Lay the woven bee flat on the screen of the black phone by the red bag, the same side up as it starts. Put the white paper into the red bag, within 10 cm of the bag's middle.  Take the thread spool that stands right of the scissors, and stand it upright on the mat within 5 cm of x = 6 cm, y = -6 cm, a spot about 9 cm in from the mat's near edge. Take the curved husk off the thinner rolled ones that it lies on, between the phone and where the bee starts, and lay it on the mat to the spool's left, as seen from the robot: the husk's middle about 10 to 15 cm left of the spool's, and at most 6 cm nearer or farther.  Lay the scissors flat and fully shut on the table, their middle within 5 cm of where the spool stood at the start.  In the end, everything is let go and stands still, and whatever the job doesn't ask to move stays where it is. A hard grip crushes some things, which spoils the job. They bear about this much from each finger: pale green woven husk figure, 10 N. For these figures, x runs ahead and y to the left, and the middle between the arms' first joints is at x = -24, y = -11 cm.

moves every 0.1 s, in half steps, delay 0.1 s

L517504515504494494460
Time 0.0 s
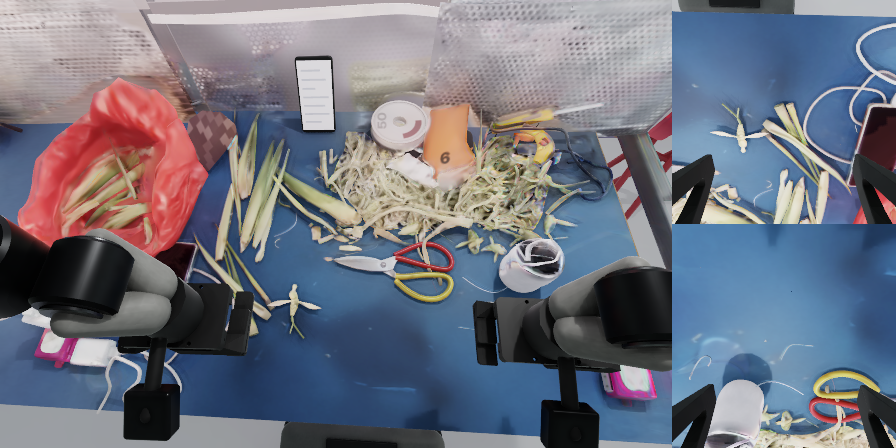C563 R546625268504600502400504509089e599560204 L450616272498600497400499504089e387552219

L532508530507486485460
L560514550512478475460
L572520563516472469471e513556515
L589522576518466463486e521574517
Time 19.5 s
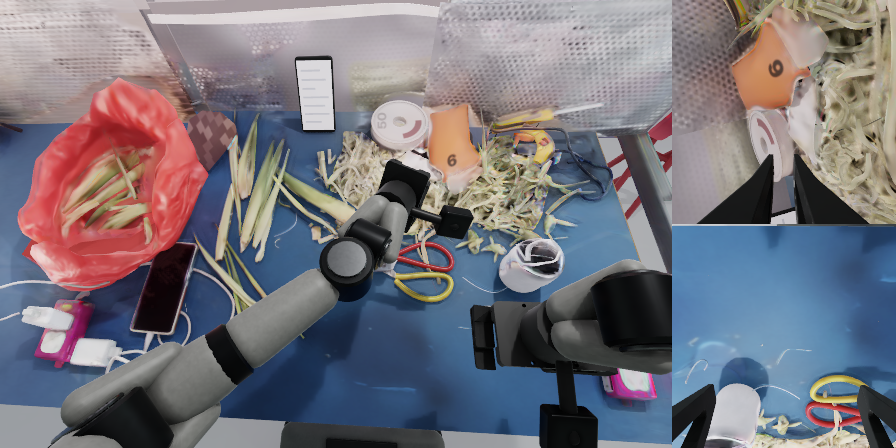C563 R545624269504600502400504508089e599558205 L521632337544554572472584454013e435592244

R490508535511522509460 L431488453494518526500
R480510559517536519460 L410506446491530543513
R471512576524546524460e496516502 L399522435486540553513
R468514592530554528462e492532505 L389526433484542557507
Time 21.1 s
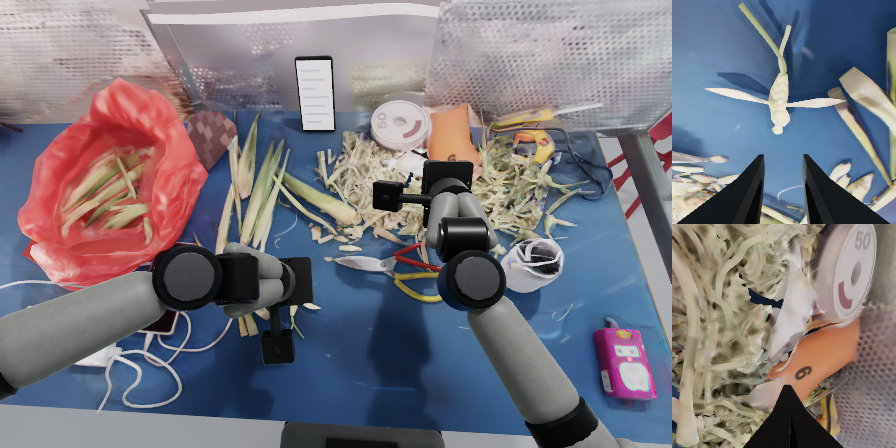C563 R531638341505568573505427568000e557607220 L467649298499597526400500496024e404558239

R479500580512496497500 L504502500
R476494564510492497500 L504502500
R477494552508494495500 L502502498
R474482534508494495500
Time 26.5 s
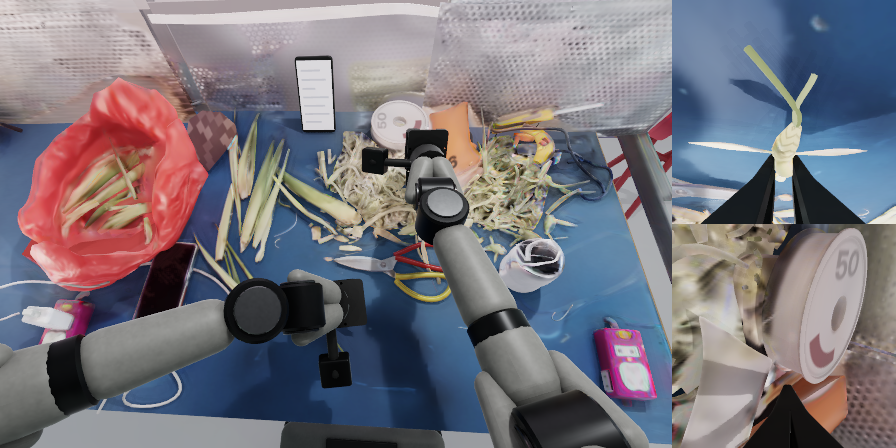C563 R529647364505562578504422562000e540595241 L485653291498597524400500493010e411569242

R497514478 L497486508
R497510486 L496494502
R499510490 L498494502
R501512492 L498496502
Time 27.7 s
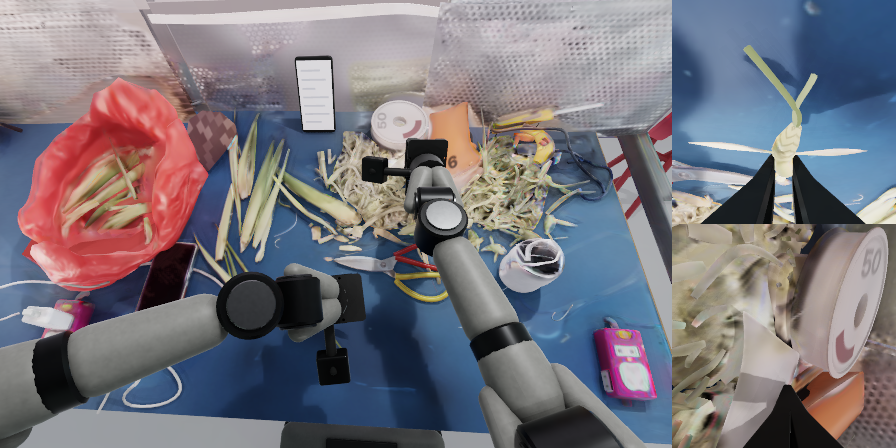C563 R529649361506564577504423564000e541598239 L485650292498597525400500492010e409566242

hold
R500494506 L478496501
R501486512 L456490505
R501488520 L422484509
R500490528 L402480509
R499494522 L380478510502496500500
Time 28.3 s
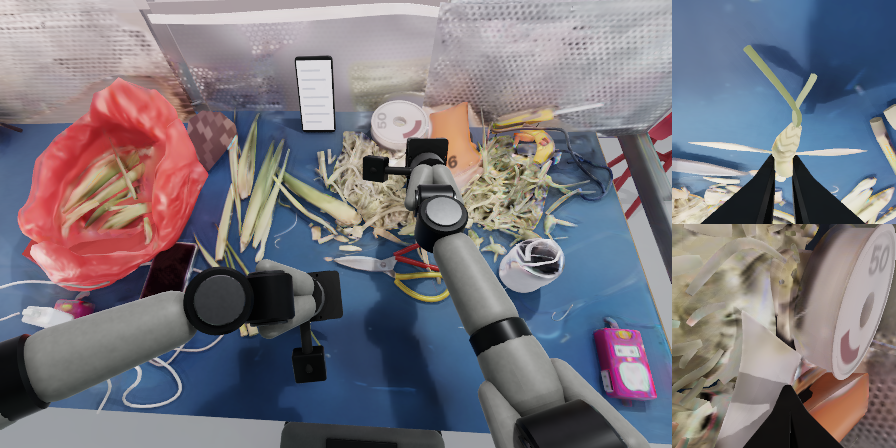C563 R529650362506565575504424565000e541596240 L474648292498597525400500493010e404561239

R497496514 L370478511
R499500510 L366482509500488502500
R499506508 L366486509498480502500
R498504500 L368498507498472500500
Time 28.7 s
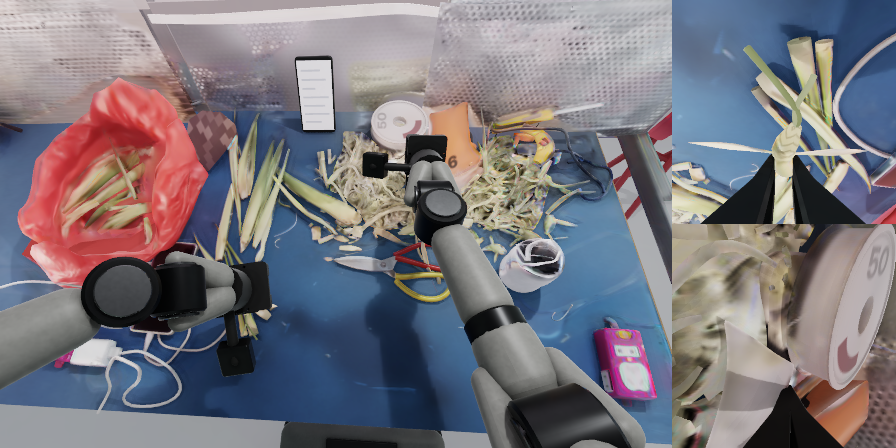C563 R529650364506565576505424565000e539594243 L450643295497597526401500487010e396550230

R495496492 L364504509500464500500
R495498488 L362512507500454500500
R499504486 L366522503498448500500
R501504486 L382526500498452500500
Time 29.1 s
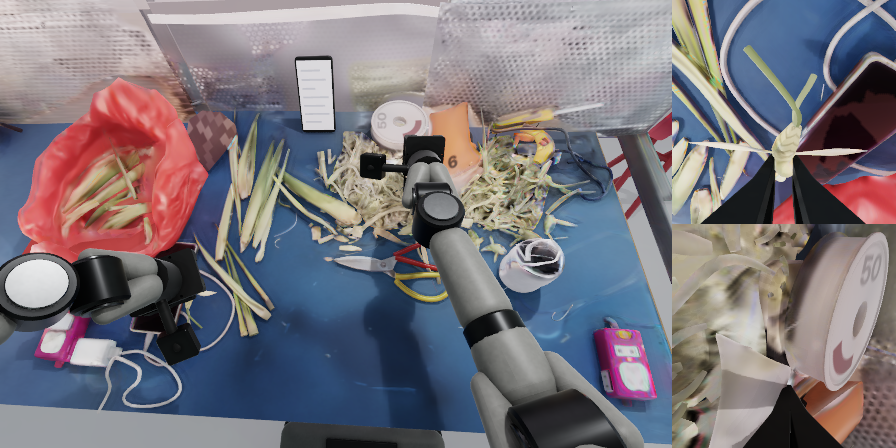C563 R528650363506564577504423564000e539595241 L420643298489597523410500456010e391544223

R497502486 L400524501500460500500
R497502486 L442538498498478500500
R497502486 L474550496498490500500
R499502490 L500550494
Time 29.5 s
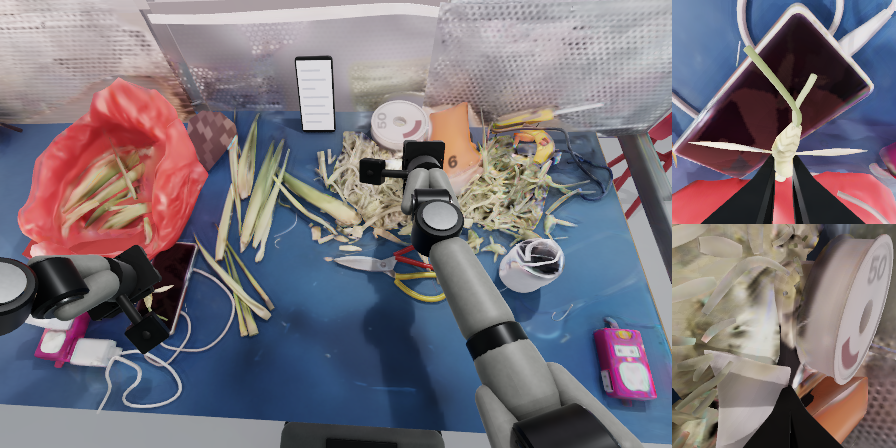C563 R528650361506564577504423564000e541598239 L405647298484597521420500440010e390544221

R502502496 L508544497
L502524502
L500512500
L502506500
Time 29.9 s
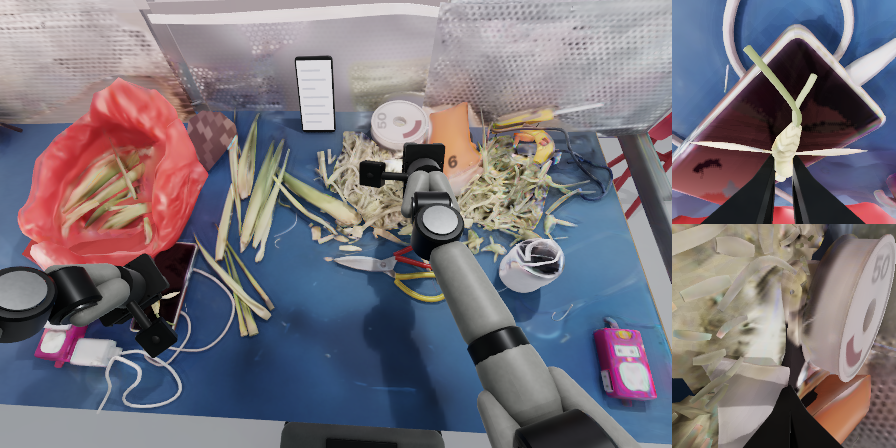C563 R528650360506564577504423564000e541599238 L406653298485597520420500440010e391548223

L502506500
L502506500
L502506500
L502506500
L502504500
hold
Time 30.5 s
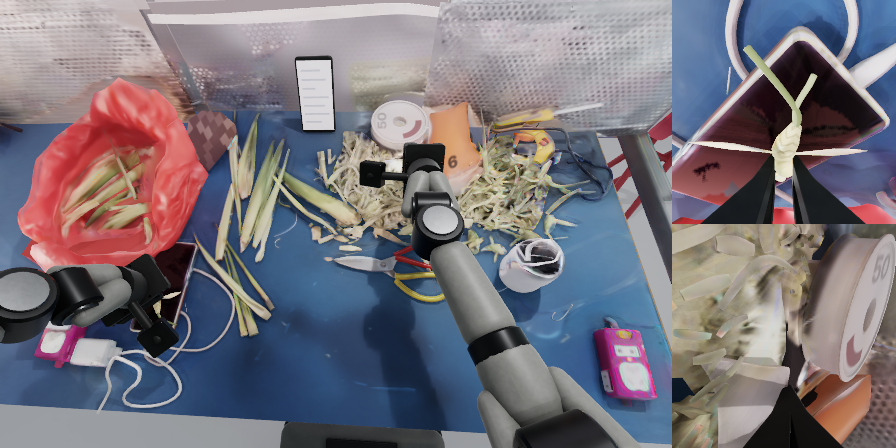C563 R528650360506564577504423564000e541599238 L406654298485597520420500440010e391548223

hold
hold
R500484500 L500502498500500500515
R500466502 L500500500500500500515
R503450490 L500500498500500500508
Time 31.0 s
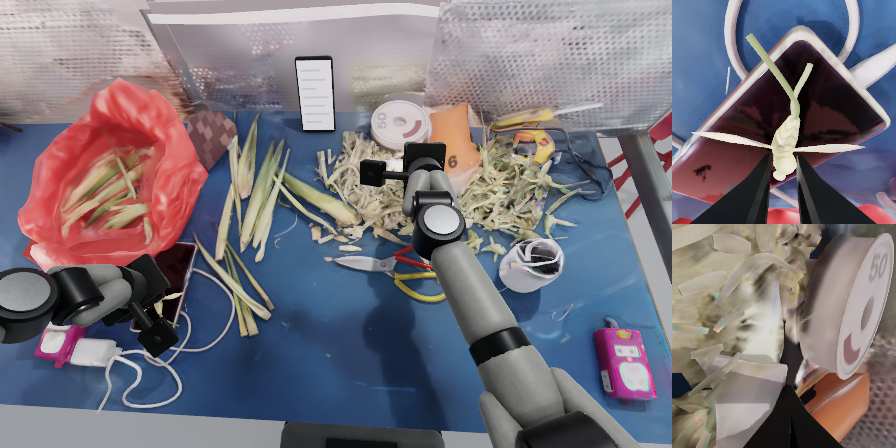C563 R528647360506564576505423564000e543600236 L406654298485597520420500440024e391549223

R504444474
R513438453 L504480494
R520438439496498498500 L505460492
R532446434489486493500 L514444493498500498500
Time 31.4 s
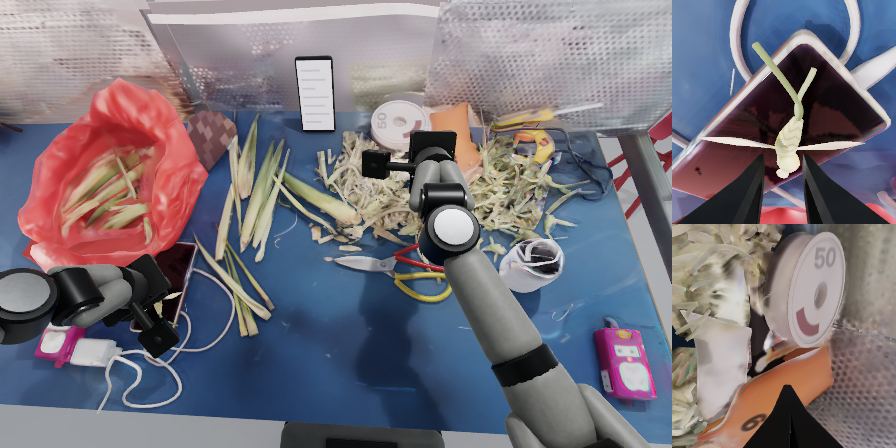C563 R529633352505564576504423564000e553601229 L408652297486597520420501440024e391547222

R541456431483478489500 L516436499498496498500
R563474424471462480540 L555456514489494493500
R577486419462450474540 L588480528483490487500
R595488419460446471540 L617492542481490481500
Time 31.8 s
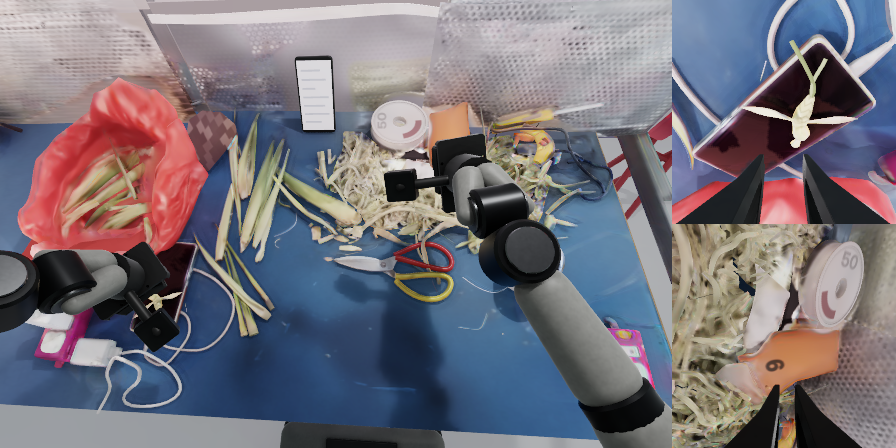C563 R535628337494577564483436575020e569597221 L414644298487598514423500436025e391544222

R587480420458442473540 L623494544481490479500
R583476422460442473540 L593504536485492485500
R589478426460444471531 L566514524489496489500
R589482426460446473515 L533526510494498494500
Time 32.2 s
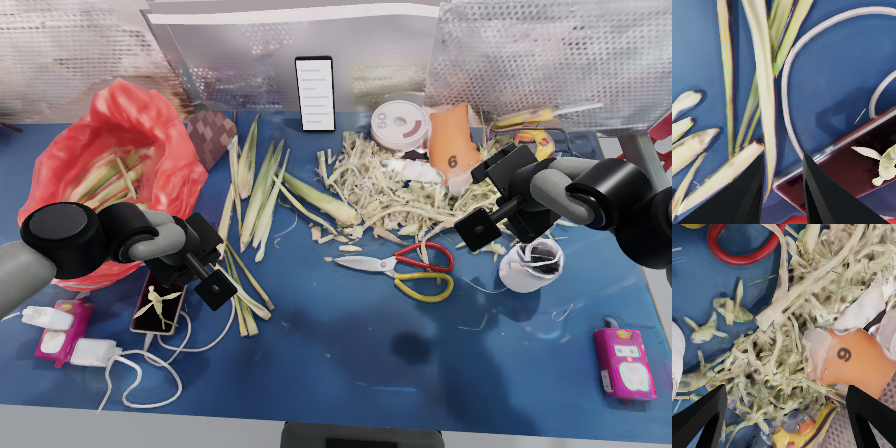C563 R553627317489595528436472571085e587578218 L435645306499600502427501431025e397554232

R583476430462446474505 L514532503
R560490446471458480500 L508524495
R544504463479470485500 L504508498
R521520481487484493500e495468516 L502498504
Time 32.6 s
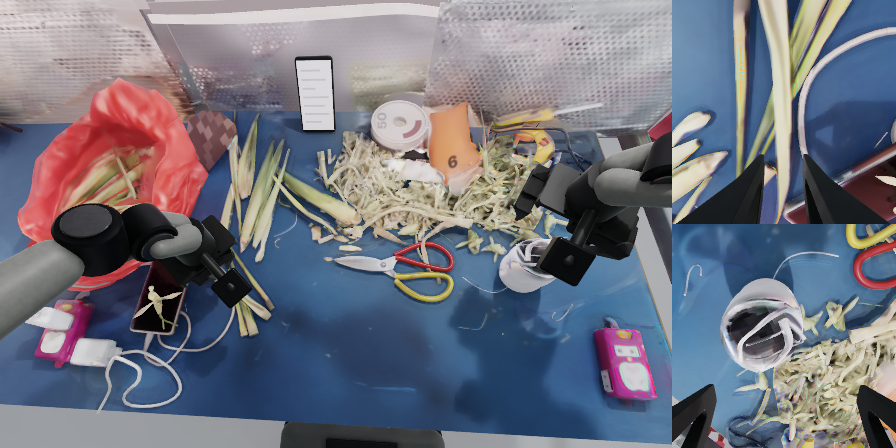C563 R566625306498600505415496553088e590566221 L437649305500600499428500431025e399558235

R506530494496494498500e495478514 L500496504
R500512506 L500496504
R505496512 L500496504
R501494510
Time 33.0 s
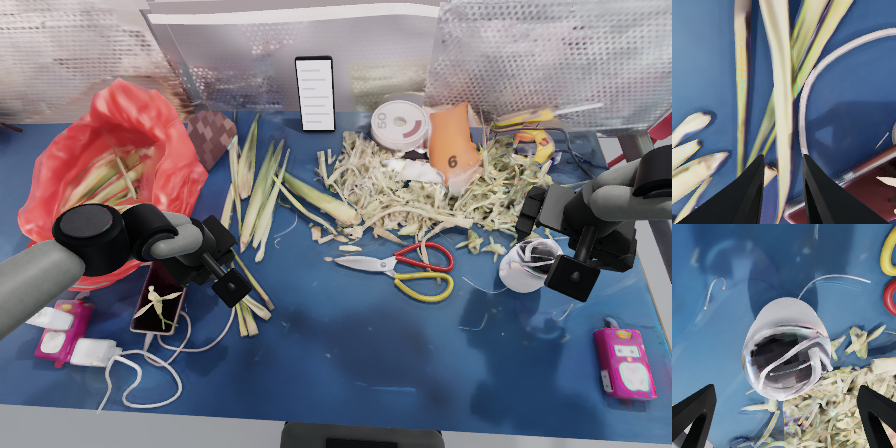C563 R567630302500600499413500549088e590564223 L437649306500600499428500431025e399558235

R501496508
R502496506
R502496506
R500496506
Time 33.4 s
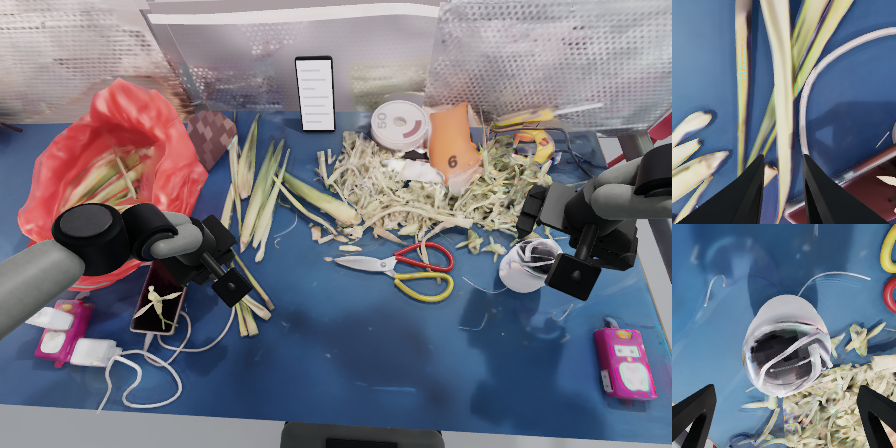C563 R568630303500600500413500549088e590563223 L437649306500600500428500431025e399558235

hold
hold
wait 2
R498522500 L498516500
R496546500 L496530500
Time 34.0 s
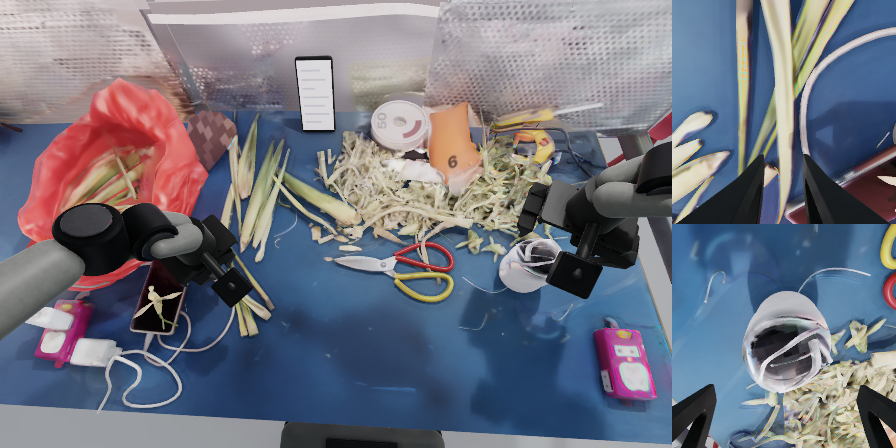C563 R568630304500600501413500549088e590564223 L437649306500600500428500431025e399559235

R494566498 L500536498
R492580495 L503538492
R494568494 L504532494
R494552496 L502526496
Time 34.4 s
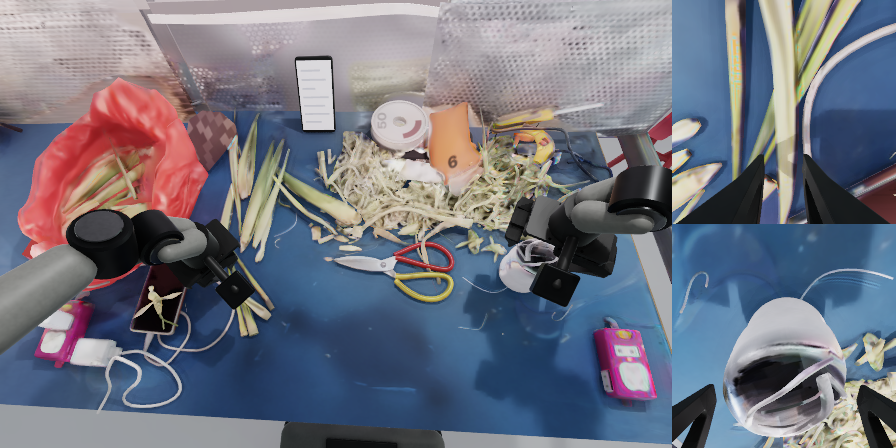C563 R568642304501600501413500548088e587570224 L436655307500600500428500431025e400562236

R498524500 L502516496
R498508500 L504510494
R500502500500500500476 L502506496498500498487
R500500500500500500476 L502506496498500498487
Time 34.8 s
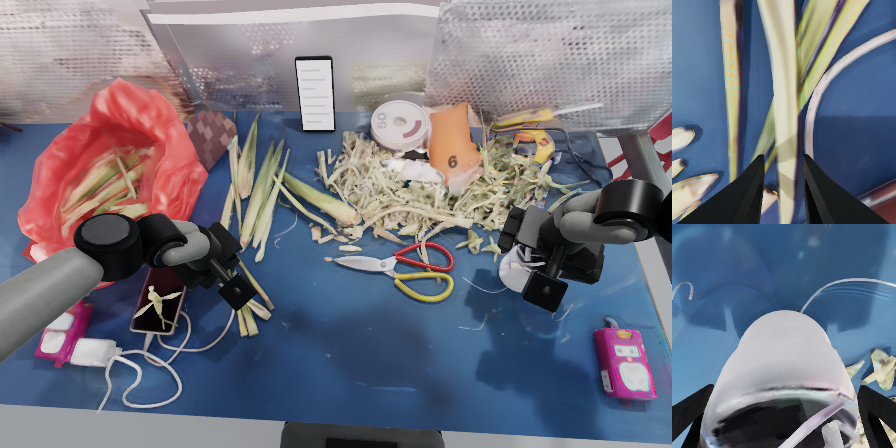C563 R567647304500600501412500548077e586573224 L436657307500600500428500431018e401563236

R500500500500500500488 L500504496500500500493
R500502498498500500495 L502504496
R500500500498500500495 L500504496
R500500500500500500495
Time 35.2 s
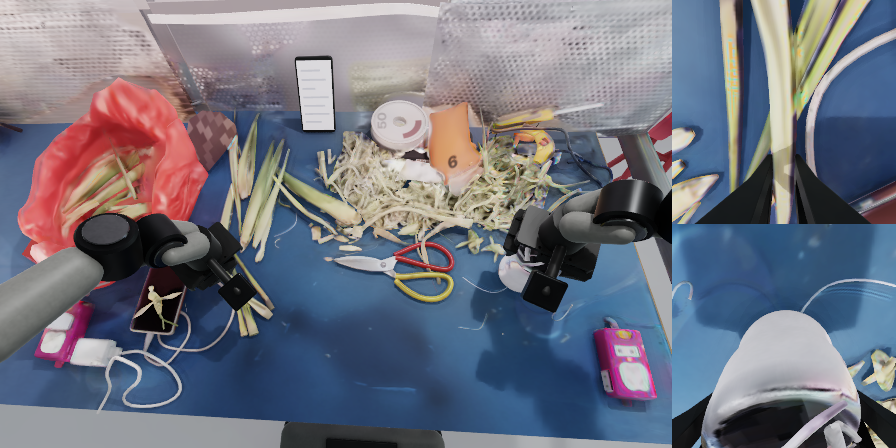C563 R567647304500600500412500548070e586573224 L436657307500600500428500431014e401563236

R500482498500502500505 L500486498
R500462500 L500468498
R504456498 L498460500
R508454501 L490458505
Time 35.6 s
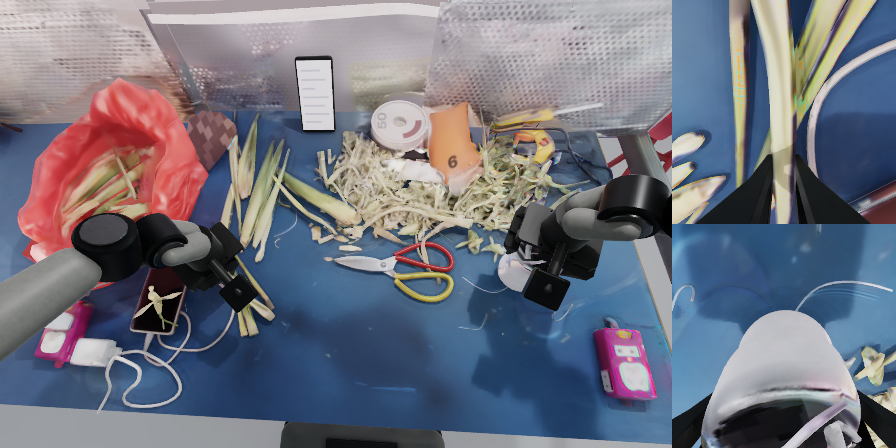C563 R567642304499600501413499549070e587571224 L438654306501600500427501431014e400562235

R502472500e508470501 L492472505
R502490498e502480504 L494486502
L496494500
L498496500
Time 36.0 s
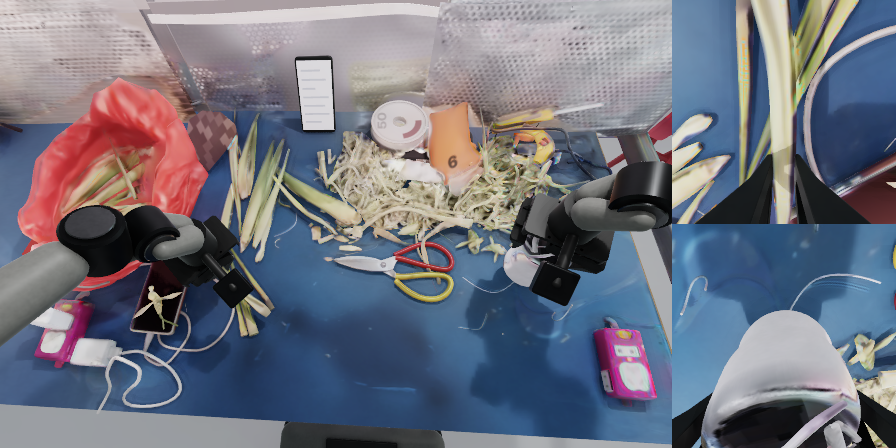C563 R567638304500600501412500548070e588567224 L437651306501600501427501431014e399560235

L496496500
L498496500
L498496500
L498496502
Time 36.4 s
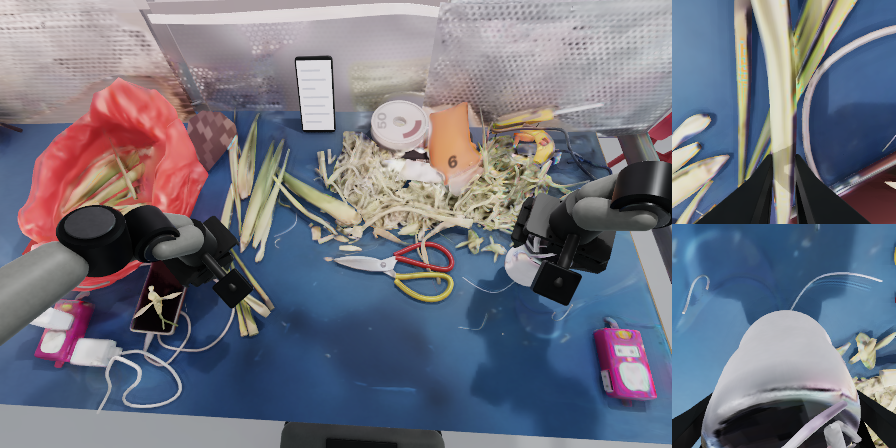C563 R567638304500600501413500549070e588567224 L437651306501600500427501431014e399560235

hold
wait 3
R480500493500498500500
R459500485500496500500
R426500473500490500500
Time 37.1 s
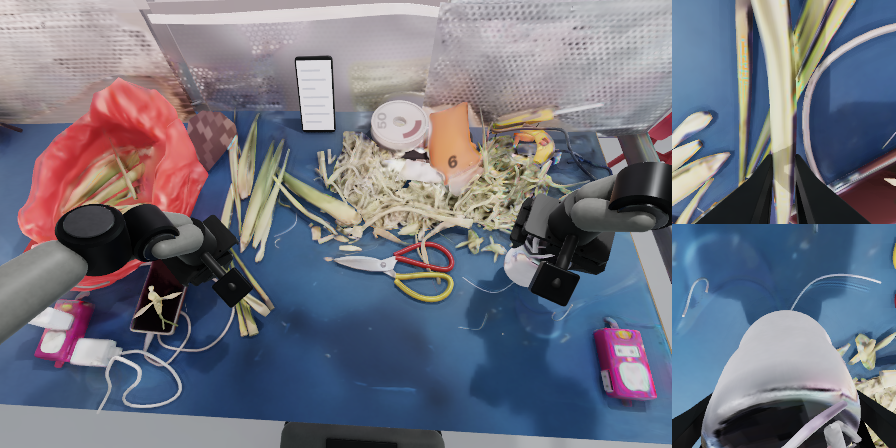C563 R565638303500600501413500549070e588567223 L437650306500600500427501431014e399559235

R411502464498490500500
R396504451498488500500
R390502449498488498500
R386500450498488498500e490504507
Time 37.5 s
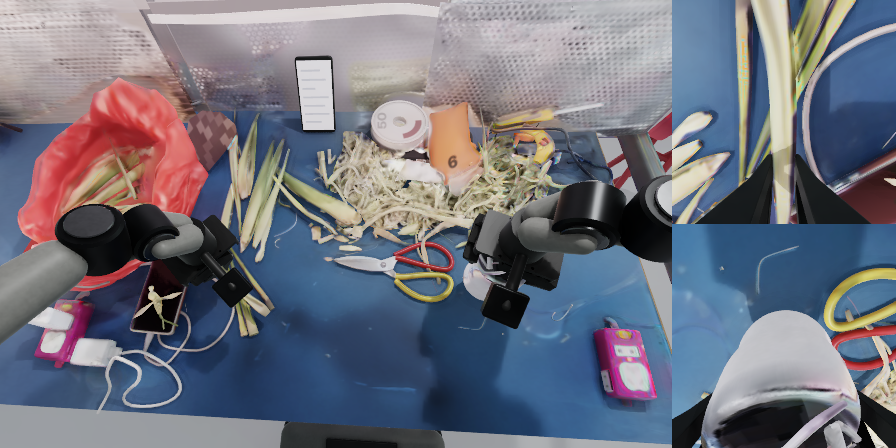C563 R546637296499600501410499543070e589568222 L437650306500600500427501431014e399559235

R387502456500488498500e485506515
R381492462504486498500
R379486466504486500500
R379490460502486500500
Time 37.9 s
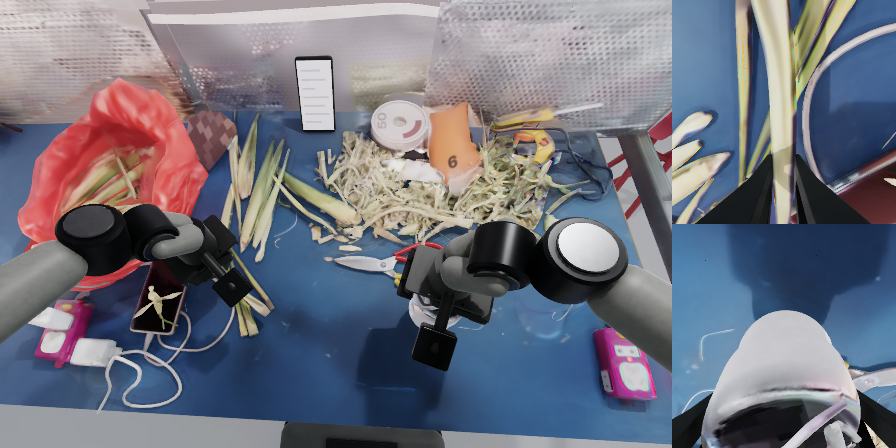C563 R522638286500600500407500536070e585570224 L437650306500600500427501431014e399559235

R379496456502488500500e459516539
R379492458502488500500e453506545
R384486468504486500500
R411492486506490500500
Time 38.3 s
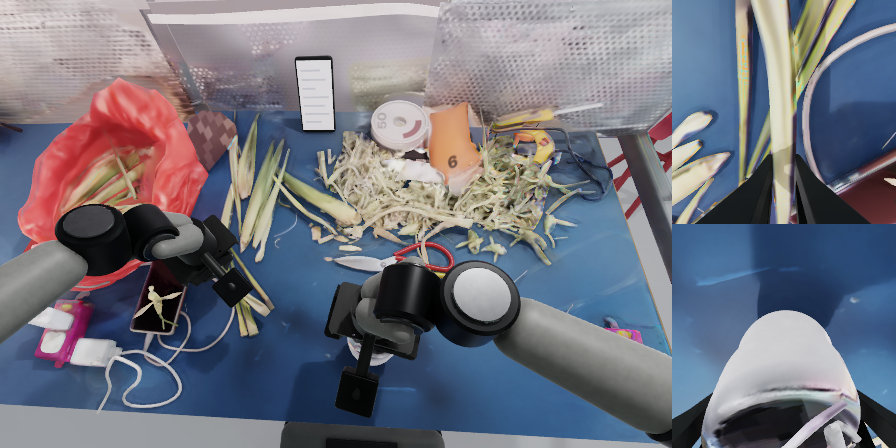C563 R498638276500600499404500528070e577574231 L437650306500600500427501431014e399559235

R433510481502492500500
R469532488e475488522
R488546497e485480519
R497532508
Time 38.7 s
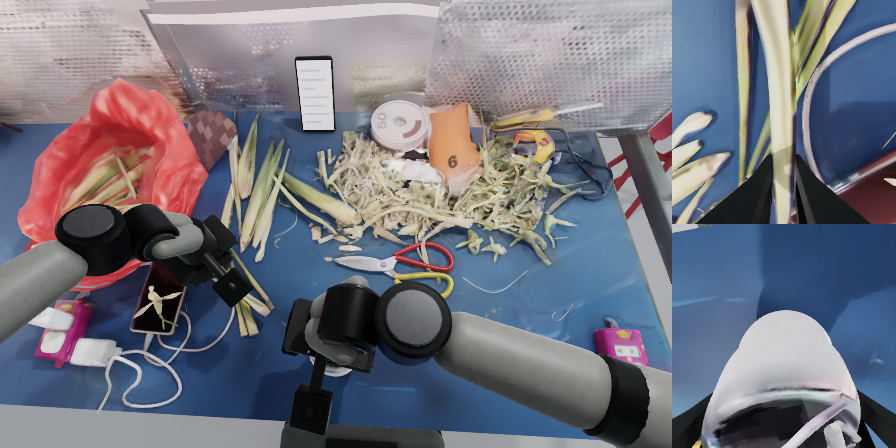C563 R487644271501600499403501523070e570577236 L437650306500600500427501431014e399559235

R497522512
R492510505
R494504500e496492506
R494500496e498492504
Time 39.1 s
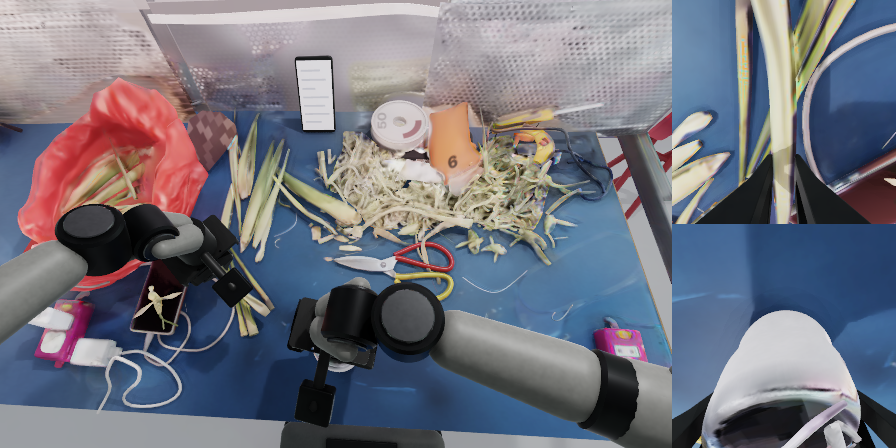C563 R488647273500600500403500524071e569576237 L437650306500600500427501431014e399559235

R496498500
R494498498
R494498498
R496498500
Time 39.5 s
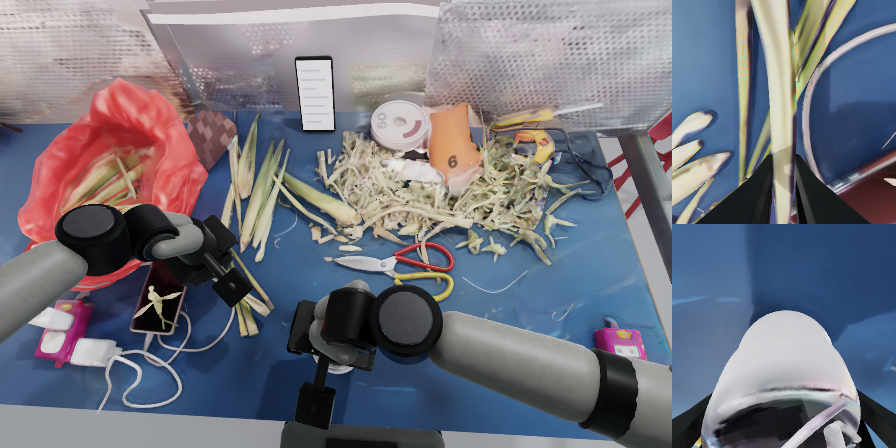C563 R487646273500600501403500524070e569575237 L437650306500600500427501431014e399559235

hold
hold
hold
R500500500500500500520
R500500500500500500520
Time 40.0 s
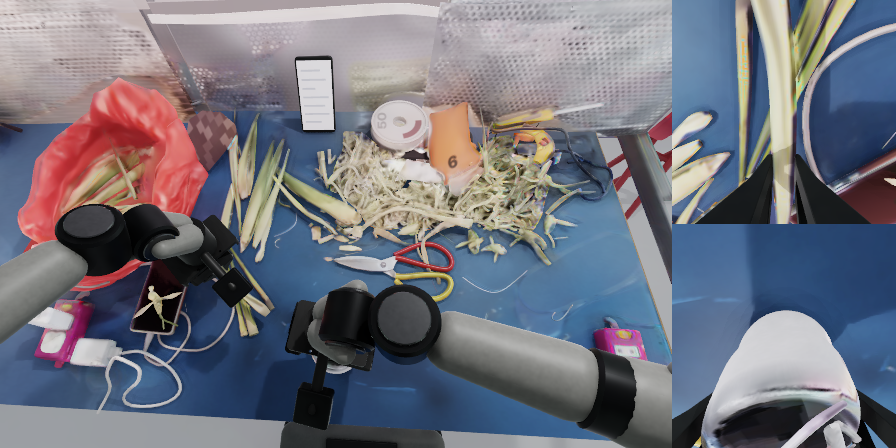C563 R487646273500600501403500524074e569575237 L437650306500600500427501431014e399559235

R500500500500500500513
hold
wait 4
R500480500
R500458500
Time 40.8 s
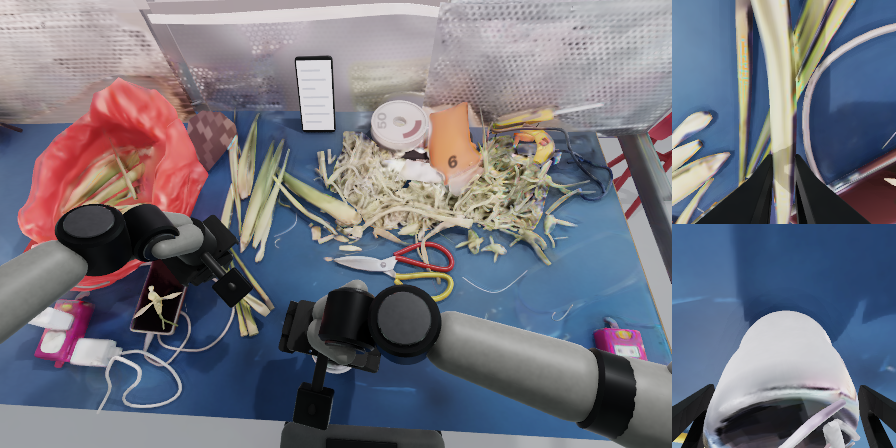C563 R487646273500600500403500524089e569573238 L437650306500600500427501431014e399559235

R502426500
R507406510e515428515
R519416519502516500500e519420513
R532432530504528498500
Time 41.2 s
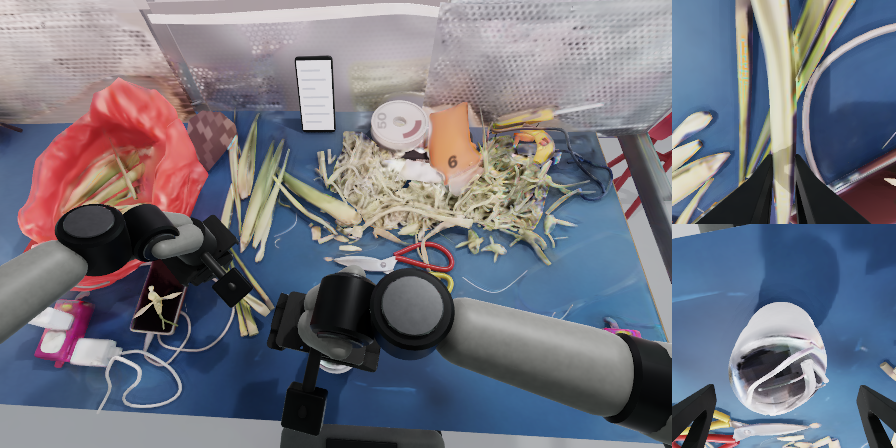C563 R487629274499600501404499527089e572566238 L437650306500600500427501431014e399559235

R555472538500550498500 L505500490500514500500
R572494553500566498500 L513498481500528500500
R582506557500574498500e525470482 L518498469500548500500
R578510551498574500500e519472487 L527496460500562500500
